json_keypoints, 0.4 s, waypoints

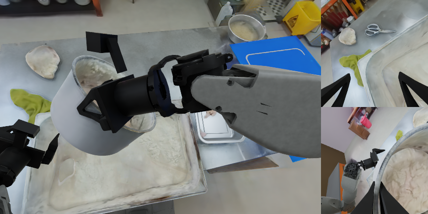R 434 37 396, 6 88 -47, 65 -40 -65, 8. L 451 239 190, 79 -3 -62, -34 -85 -39, 89. Camera 321 -70 663, 37 -11 -92, -8 -99 8
{"right": {"points": [426.5, -68.9, 452.4, 425.0, 42.0, 404.6, 442.8, 31.1, 386.6]}, "left": {"points": [356.6, 243.3, 264.1, 432.1, 192.8, 168.5, 469.7, 285.8, 211.4]}}

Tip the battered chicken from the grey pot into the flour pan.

{"right": {"points": [373.1, -98.2, 406.9, 373.7, 20.2, 384.9, 384.4, 15.4, 368.7]}, "left": {"points": [356.6, 243.0, 264.0, 432.1, 192.6, 168.5, 469.7, 285.4, 211.3]}}
